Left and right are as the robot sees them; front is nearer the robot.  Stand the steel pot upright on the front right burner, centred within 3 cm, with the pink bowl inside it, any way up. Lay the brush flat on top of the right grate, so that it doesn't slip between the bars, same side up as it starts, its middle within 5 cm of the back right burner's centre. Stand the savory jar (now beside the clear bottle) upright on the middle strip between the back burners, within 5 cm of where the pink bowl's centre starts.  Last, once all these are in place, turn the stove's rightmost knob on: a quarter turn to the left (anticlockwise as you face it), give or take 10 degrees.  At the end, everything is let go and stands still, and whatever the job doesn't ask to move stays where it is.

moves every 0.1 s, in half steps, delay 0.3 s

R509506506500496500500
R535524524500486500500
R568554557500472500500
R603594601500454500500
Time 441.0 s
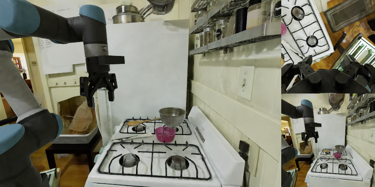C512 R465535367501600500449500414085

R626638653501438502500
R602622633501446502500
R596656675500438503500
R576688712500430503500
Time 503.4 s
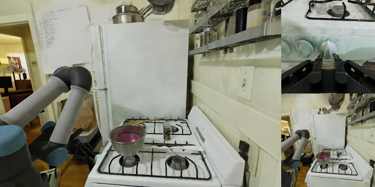C512 R432623412578562490491495400026

R499494496440474506500
R500494497440474506500
R500494497440474506500
R500494497440474506500
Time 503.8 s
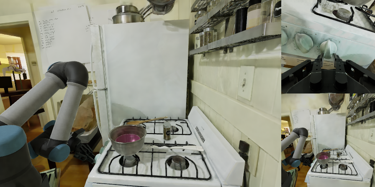C512 R432623411578561483501472404026

R502492496440474506500
R502492496440474506500
R502492496440474506500
R500492497440474506500
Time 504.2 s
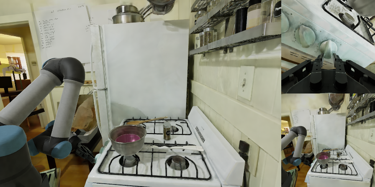C512 R432623410578558476513447416026

R502490499439474505500
R502490499439474505500
R502490499439474505500
R503490500440474506500
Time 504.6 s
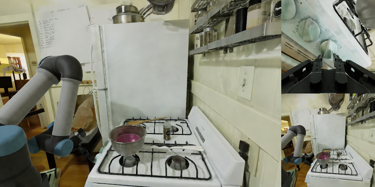C512 R432623410579554471522430432026

R503490500440474506500
R503490500440474506500
R503490500440474506500
R503490500440474506500
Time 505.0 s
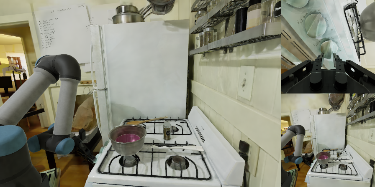C512 R432622409581548466530416454026

R501490502439474505500
R501490502439474505500
R502492503439474505500
R502492503439474505500
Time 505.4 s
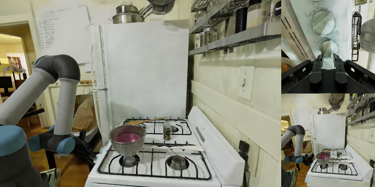C512 R433621409584542464536409480026

R502494503454480504500
R501494502470486502500
R501496502483492500500
R501498502491496501500
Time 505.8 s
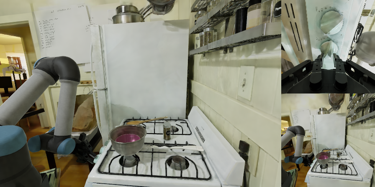C512 R433620409587534464539409510026

R500498503
hold
hold
hold
